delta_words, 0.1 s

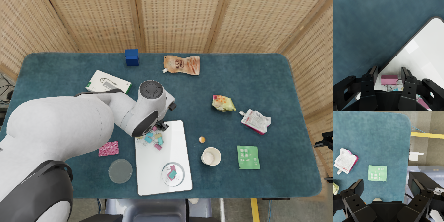R 463 567 66, 0 100 0, 5 0 -100, 85. L -27 847 263, 2 100 -2, 74 -2 -67, 43. Camera 869, 2 93 36, 100 -2 0

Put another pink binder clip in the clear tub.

R right 0 L left 8 up 5 near 5 tipaway 1 tipleft 1 close 4
